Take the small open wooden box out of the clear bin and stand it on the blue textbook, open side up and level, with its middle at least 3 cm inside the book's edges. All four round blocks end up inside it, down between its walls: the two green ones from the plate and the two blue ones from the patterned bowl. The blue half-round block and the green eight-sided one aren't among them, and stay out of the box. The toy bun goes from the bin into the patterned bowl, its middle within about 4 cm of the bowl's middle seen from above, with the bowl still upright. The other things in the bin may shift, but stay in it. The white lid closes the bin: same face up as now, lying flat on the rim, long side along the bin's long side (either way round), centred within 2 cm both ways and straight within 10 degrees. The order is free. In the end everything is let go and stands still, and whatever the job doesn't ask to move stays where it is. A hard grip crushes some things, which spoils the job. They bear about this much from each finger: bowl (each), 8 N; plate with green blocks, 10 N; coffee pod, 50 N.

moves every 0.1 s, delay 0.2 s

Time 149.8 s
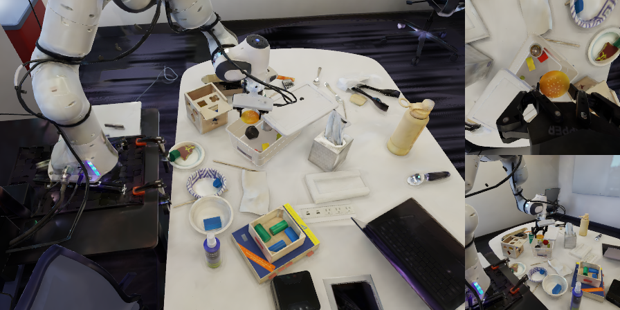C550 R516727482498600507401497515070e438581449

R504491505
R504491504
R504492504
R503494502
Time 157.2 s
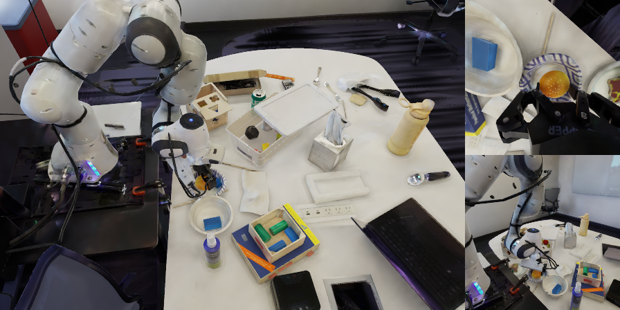C550 R473764431505600504444500583070e456598425

R501512495
R501509495
R500506495
R500503495
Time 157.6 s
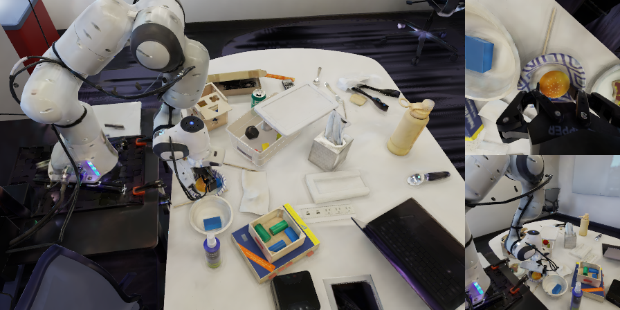C550 R473767431505600504444500583070e457601425

R501502495
R501501495
R501500495498501500514
R500500496498501500508
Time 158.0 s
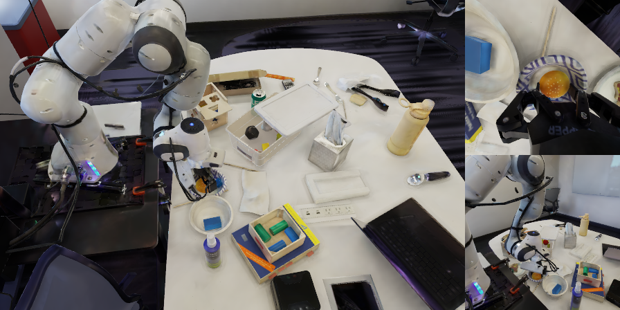C550 R473768431505600504444500583070e458602425

R499500498499501500508
hold
hold
hold
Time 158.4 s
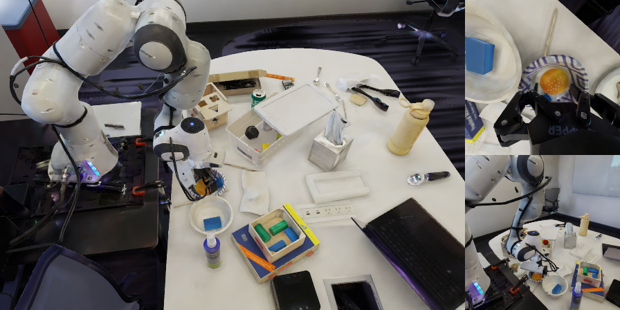C550 R473768430505600502445501583078e458602426

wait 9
R500492500
R500485500
R501472500
R501460500
R500446500
